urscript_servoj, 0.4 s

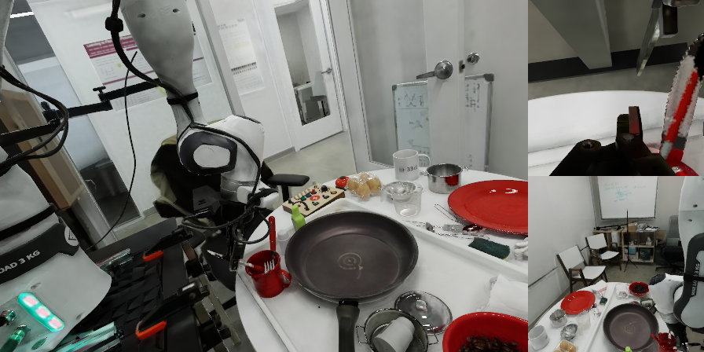R joints 9 37 2 -146 16 159 4, 286 72 114, -41 5 -91, 15 99 -2, 41. Camera 244 -473 498, 30 89 -35, 87 -40 -28
servoj([0.1590, 0.6397, 0.0369, -2.5468, 0.2823, 2.7702, 0.0698])
rq_move(129)

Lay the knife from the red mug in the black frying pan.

servoj([0.1376, 0.6413, 0.0543, -2.5525, 0.2826, 2.7880, 0.0525])
rq_move(127)
